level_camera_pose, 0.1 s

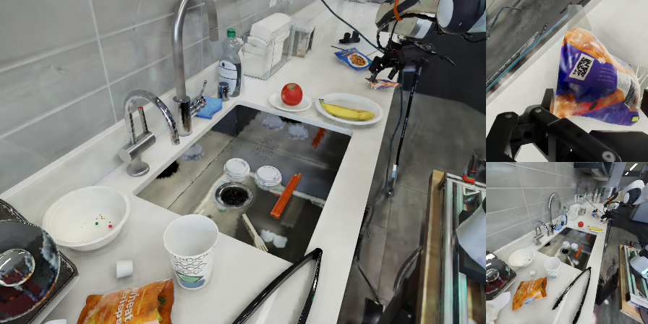R 582 498 1219, -5 99 15, -93 1 -36, 89. Camera 695, 3 61 79, 100 -6 0
R645625555495599515407501464089

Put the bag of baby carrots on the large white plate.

R645627555494598517407500463089
